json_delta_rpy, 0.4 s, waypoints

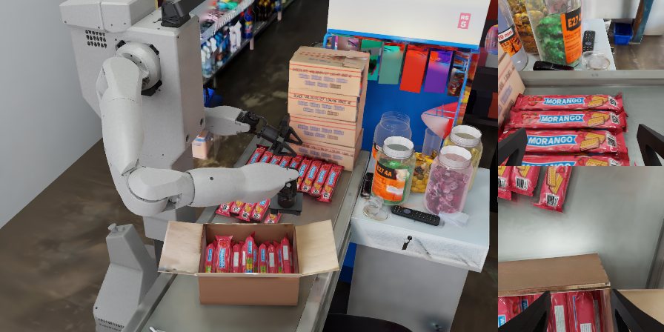R 523 -156 171, -11 37 -92, 97 23 -2, 49. L 449 249 167, 93 1 -37, 1 -100 -1, 89. Camera 881 -1517 1321, -28 78 -56, 94 34 0

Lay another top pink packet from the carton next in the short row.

{"right": {"position": {"x": 24.5, "y": -115.3, "z": -8.7}, "rotation": {"roll": -5.0, "pitch": -15.2, "yaw": 4.4}, "grip": 0.52}, "left": {"position": {"x": 0.0, "y": 2.0, "z": -2.0}}}
